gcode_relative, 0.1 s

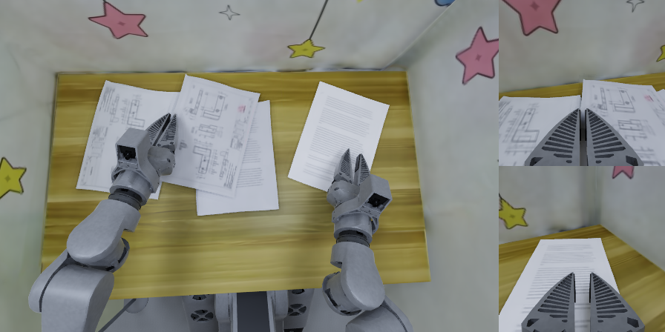R 495 -273 44, 76 -35 -54, -42 -91 0, 27. L 605 196 51, 82 -18 -54, -21 -98 0, 8. Base. Camera 394 31 637, 14 -5 -99, -4 -100 5

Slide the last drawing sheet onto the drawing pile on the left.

T1 G91 G1 X17.2 Y17.9 Z-1.2 A0.3 B0.2 C1.4 S28.0
T2 G91 G1 X-1.6 Y13.2 Z-0.9 A0.1 B0.2 C-0.1 S0.0
